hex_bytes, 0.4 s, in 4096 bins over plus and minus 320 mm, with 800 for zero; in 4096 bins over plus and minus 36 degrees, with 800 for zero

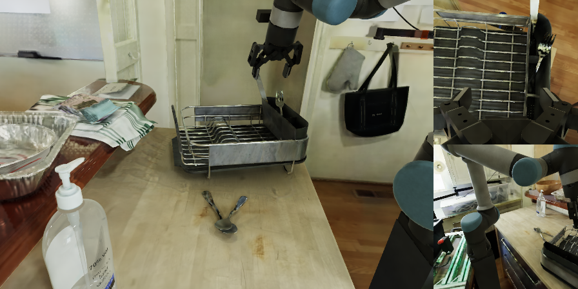R 163 186 842, -5 94 33, 97 -3 25, 85. Camera 461, 2 44 90, 100 -4 0

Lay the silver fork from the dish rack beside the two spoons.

94299491074A8E2991004
